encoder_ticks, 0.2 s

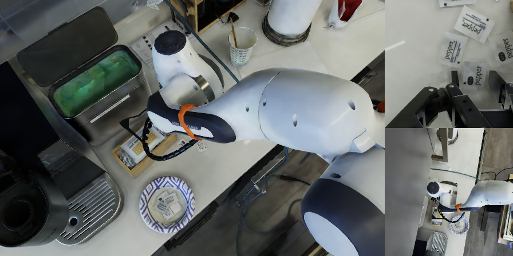R joints -4 35 7 -99 -6 135 25, 670 29 11, 0 0 -100, 32 95 0, 43. Camera 335 209 837, 30 -20 -93, -59 -80 -2
2002,2447,2131,923,1976,3579,2329,43

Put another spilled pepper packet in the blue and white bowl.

2002,2448,2131,923,1976,3580,2329,3
